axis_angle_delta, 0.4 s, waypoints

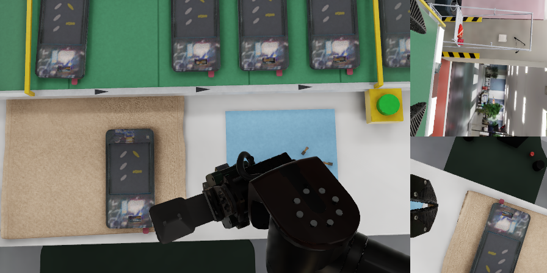R 322 -194 61, -8 24 -97, 94 33 0, 4. L 497 362 165, 100 9 -4, 9 -99 8, 95. Camera 341 -201 840, 12 2 -99, -2 -100 -3

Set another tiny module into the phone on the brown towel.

right position: -2.1 9.2 -0.4; rotation: -0.12 -0.02 -0.99 12.4; gripper: 0.0
left gripper: 9.5
